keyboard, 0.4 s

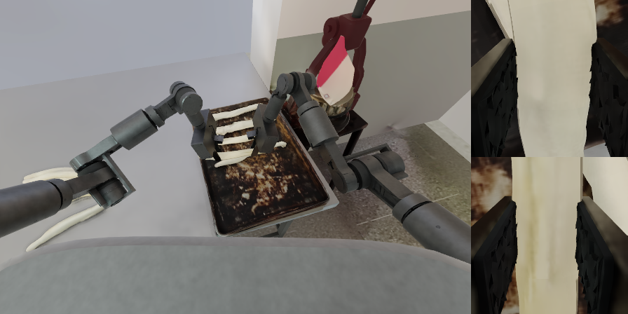R 67 660 516, -23 97 -2, -10 0 100, 23. L -80 665 499, 27 96 -1, -5 1 -100, 28. Base. Camera 808, -1 81 59, 100 1 0

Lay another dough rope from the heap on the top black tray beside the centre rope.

R> x3 L> x2 B 3 -19 -2.2
